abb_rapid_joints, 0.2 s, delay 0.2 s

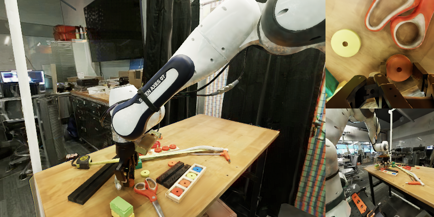R joints 10 28 9 -107 -6 134 -7, 606 205 21, 0 0 -100, -48 88 0, 35. Camera 133 473 423, 70 -66 -25, -69 -72 -3
MoveAbsJ [10.1,28.0,9.2,-106.9,-5.7,134.3,-6.6], vmax, fine, tool0;
g_MoveTo 35.2;

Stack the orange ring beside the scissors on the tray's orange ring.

MoveAbsJ [7.8,15.8,9.3,-114.6,-2.8,129.0,-5.7], vmax, fine, tool0;
g_MoveTo 0.4;
